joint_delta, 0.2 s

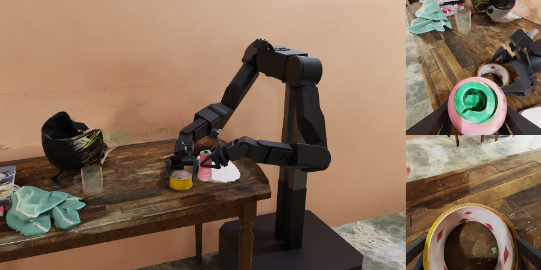R joints -42 -9 40 -43 -14 32 22, 533 184 34, 34 77 -53, 92 -40 1, 90. L joints 8 -29 7 96 39 -32 -46, 470 285 139, 77 -45 -45, -50 -87 1, 48. Camera 983 1690 794, -32 -88 -34, -94 34 0

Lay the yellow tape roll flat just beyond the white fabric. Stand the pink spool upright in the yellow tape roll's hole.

R500500500500500499500510 L500500500500500500500457
